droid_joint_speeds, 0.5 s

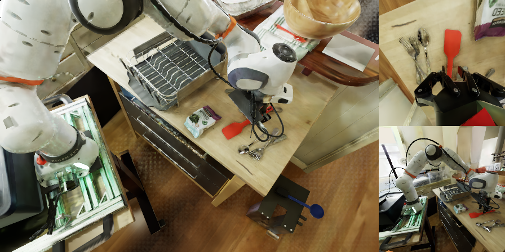R joints 14 48 -33 -95 33 133 -38, 652 -175 52, -1 0 -100, -5 100 0, 44. Camera 242 -420 777, 22 40 -89, 88 -47 0

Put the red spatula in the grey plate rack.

[-0.03, 0.06, 0.04, 0.03, 0.01, 0.04, 0.00, 0.48]
